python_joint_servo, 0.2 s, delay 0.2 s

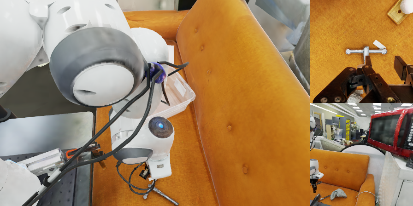R joints 11 55 5 -133 10 184 42, 383 110 144, -9 3 -100, 64 77 -3, 41. Camera 360 -199 984, 7 60 -79, 99 -12 0
arm.servo_j([0.189, 0.965, 0.084, -2.321, 0.175, 3.213, 0.739])
arm.gripper.move(0.041)

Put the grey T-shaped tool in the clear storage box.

arm.servo_j([0.081, 1.083, 0.079, -2.205, 0.118, 3.219, 0.661])
arm.gripper.move(0.042)
